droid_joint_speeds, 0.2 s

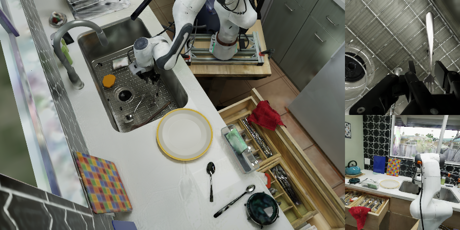R joints -43 22 -16 -125 9 142 -52, 274 -468 135, -5 5 -100, 25 97 4, 35. Camera 1115 -334 1382, -45 0 -89, -1 100 0

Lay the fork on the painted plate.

[0.01, 0.01, 0.05, 0.02, 0.01, -0.07, -0.07, 0.61]
